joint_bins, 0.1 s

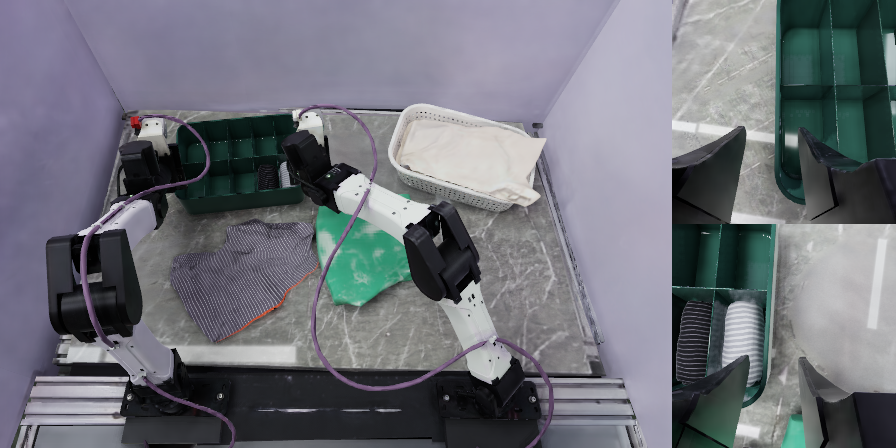R joints 44 134 110 -12 28 17, 498 66 116, 84 15 -52, 18 -98 2, 41. L joints 9 97 55 13 0 0, 468 378 124, 87 13 -48, 15 -99 1, 43. Camera -147 22 964, 50 -2 -87, 0 -100 3

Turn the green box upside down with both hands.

128 130 131 127 128 129 121 128 128 128 128 128 128 127
